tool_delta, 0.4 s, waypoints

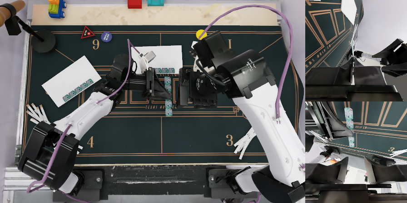R 111 583 68, -29 96 -1, 96 29 -4, 57. L 59 676 108, 95 30 -2, 30 -95 9, 4. Camera 813, 1 99 12, 100 -1 0

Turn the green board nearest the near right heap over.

R503477514499500499499 L499496496499497443496
